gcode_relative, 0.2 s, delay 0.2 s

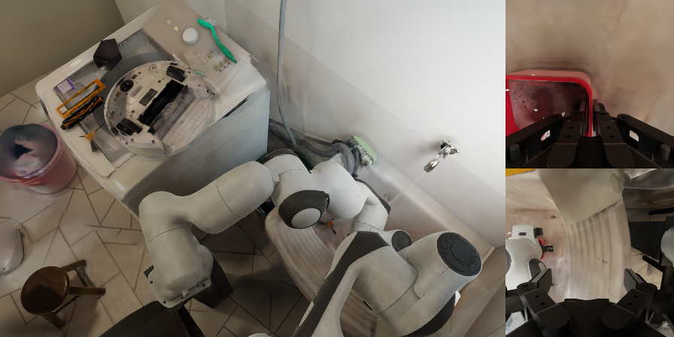R 327 -205 494, -2 -1 -100, -100 -3 2, 85. L 528 -149 62, 5 12 -99, -100 -8 -6, 7. Camera 28 -81 1300, 30 35 -89, 76 -65 0

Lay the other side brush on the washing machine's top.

T2 G91 G1 X-1.7 Y-1.6 Z11.2 A0.1 B0.1 C0.2 S35.8
